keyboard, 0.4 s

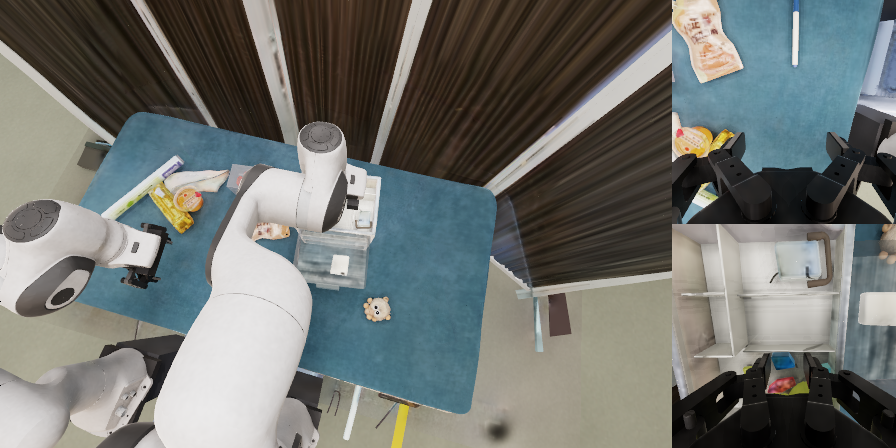R -24 734 267, 0 100 -1, -13 -1 -99, 36. L -437 724 125, 0 100 0, -15 0 -99, 85. Camera 956, 0 96 29, 100 0 0

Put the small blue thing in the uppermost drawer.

R> f1 x36
